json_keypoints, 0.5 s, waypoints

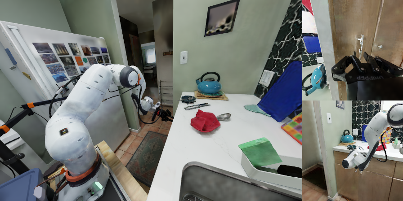R 651 -79 -125, 28 -87 -41, -14 39 -91, 37. Camera 42 -438 396, 64 65 -41, 68 -73 -10
{"arm": {"points": [616.6, 24.9, -75.7, 654.7, -90.0, -99.1, 646.8, -68.0, -151.0]}}

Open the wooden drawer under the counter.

{"arm": {"points": [628.3, -0.2, -92.8, 666.9, -113.4, -121.3, 659.0, -91.2, -169.6]}}
